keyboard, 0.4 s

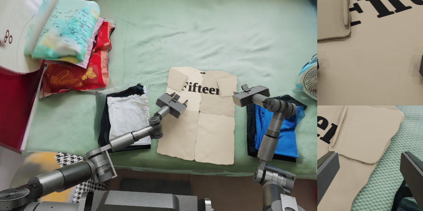R 439 1073 595, -12 76 64, 93 -14 33, 50. L 120 1178 610, 49 53 69, 81 0 -59, 80. Camera 1194, 0 90 43, 100 1 0

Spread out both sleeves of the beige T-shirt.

R> a13 f29 w49 k5 e9 l3
